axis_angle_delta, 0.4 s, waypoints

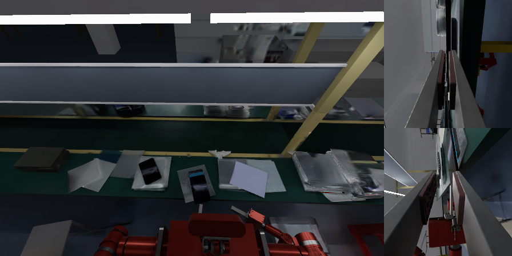R 246 -174 71, 49 86 -14, -7 -12 -99, 16. L 265 28 22, 99 -13 -2, -2 0 -100, 3. Camera -53 55 1137, 68 4 -74, 5 -100 -2

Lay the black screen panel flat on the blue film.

right gripper: 1.7
left position: 0.4 -2.2 -0.2; rotation: -0.07 0.99 -0.08 1.5; gripper: 0.0
